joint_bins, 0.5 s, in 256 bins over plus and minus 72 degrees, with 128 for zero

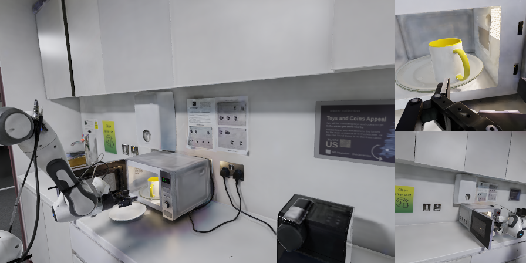R joints 19 0 2 -150 -144 120 -13, 579 103 126, 98 -17 -9, -18 -98 -7, 88. Camera -82 -803 580, 79 59 -14, 60 -80 -4

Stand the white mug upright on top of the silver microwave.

129 129 128 128 123 129 128 255
